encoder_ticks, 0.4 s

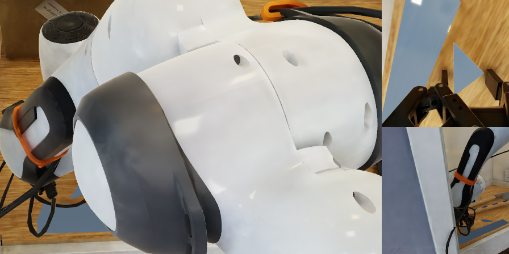R joints 24 39 -6 -111 -5 149 94, 587 179 10, 3 -9 -100, 94 34 -1, 52. Camera 3 202 870, 62 -18 -77, -11 -98 14
2320,2496,1980,784,1987,3746,3122,52

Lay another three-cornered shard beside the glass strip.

2318,2482,1979,771,1984,3750,3118,52
